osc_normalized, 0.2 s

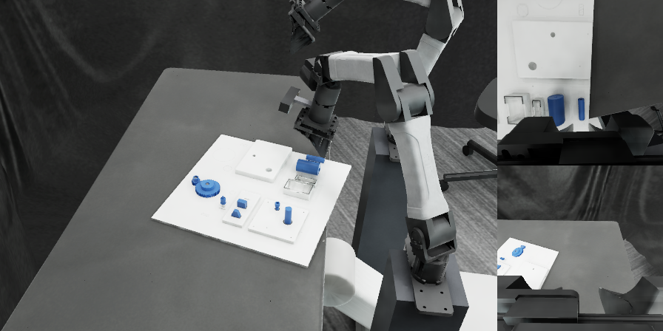R 318 -360 228, 74 4 -67, 2 -100 -4, 74. L 215 -108 49, 19 -4 -98, -24 -97 -1, 31. Camera 287 999 829, 9 -79 -61, -99 -12 0

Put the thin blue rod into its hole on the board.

[0.000, 0.000, 0.000, 0.000, 0.000, 0.000, -1.00, 0.000, -0.004, -0.019, 0.000, 0.000, 0.000, 0.15]
